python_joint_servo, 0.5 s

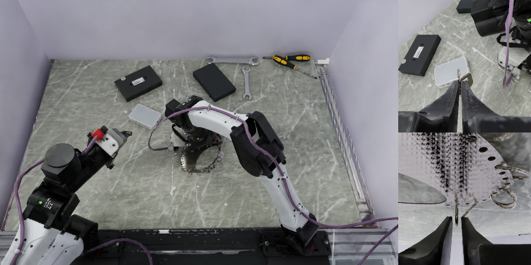R joints 44 134 106 -69 20 -54, 344 -85 25, 15 -33 -93, 98 19 9, 10. L joints -20 26 32 -13 15 22, 228 184 259, 81 -58 -12, -58 -74 -35, 3. Camera -177 10 952, 51 -3 -86, -1 -100 3
right.servo_j([0.776, 2.347, 1.846, -1.203, 0.351, -0.948])
right.gripper.move(0.010)
left.servo_j([-0.355, 0.461, 0.554, -0.227, 0.259, 0.386])
left.gripper.move(0.003)

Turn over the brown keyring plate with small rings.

right.servo_j([0.776, 2.347, 1.832, -1.189, 0.351, -0.951])
right.gripper.move(0.008)
left.gripper.move(0.000)
